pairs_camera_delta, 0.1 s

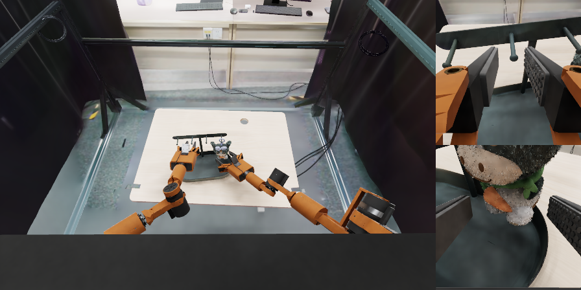R 26 57 1031, -51 -36 78, 83 -46 33, 72. L -119 -2 918, 6 -42 90, 100 5 -4, 26. Base. Camera 932, -1 -58 -82

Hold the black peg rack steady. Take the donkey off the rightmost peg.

R: position x=-4 y=-3 z=+4 rotation rx=+0.1 ry=-0.2 rz=+0.0 | L: position x=+0 y=+0 z=+1 rotation rx=+0.0 ry=-0.1 rz=+0.0 grip=-1 | base forward=+0 left=+0 turn_left=+0.0
